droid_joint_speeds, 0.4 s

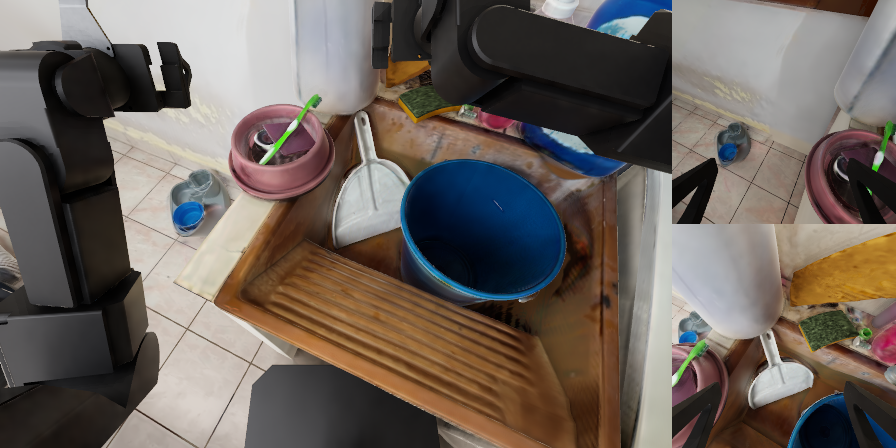R joints -69 24 78 -108 -40 -74 78, 633 -87 499, 71 4 -71, 6 -100 0, 93. L joints 20 -15 3 121 14 5 -78, 583 272 500, 88 0 -48, 0 -100 -1, 100. Torso joints 14. Base. Camera 216 24 742, 49 0 -87, 0 -100 0

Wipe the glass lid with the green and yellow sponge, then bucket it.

[0.00, 0.00, 0.00, 0.01, 0.00, -0.03, -0.01, 0.07, 0.00, 0.00, 0.00, 0.00, 0.00, 0.00, 0.00, 0.01, 0.000, 0.005, -0.002, 0.003]
